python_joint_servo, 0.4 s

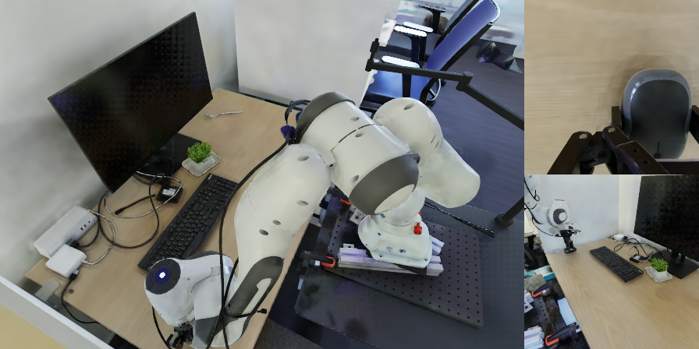R joints 58 42 -10 -108 13 150 40, 419 465 30, -1 2 -100, 3 100 2, 60. Camera 157 602 930, 26 -61 -75, -92 -39 0
arm.servo_j([1.006, 0.735, -0.168, -1.883, 0.226, 2.611, 0.697])
arm.gripper.move(0.060)

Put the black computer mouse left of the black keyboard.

arm.servo_j([1.012, 0.786, -0.176, -1.830, 0.224, 2.593, 0.723])
arm.gripper.move(0.020)
